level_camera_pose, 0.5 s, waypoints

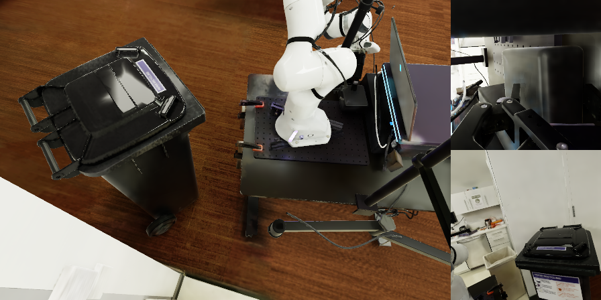R 544 1008 812, -16 45 -88, 8 89 44, 70. Camera 1049, 0 89 46, 100 1 0
R636752453484545412508589544070

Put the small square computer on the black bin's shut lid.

R636750452483541410508591540070
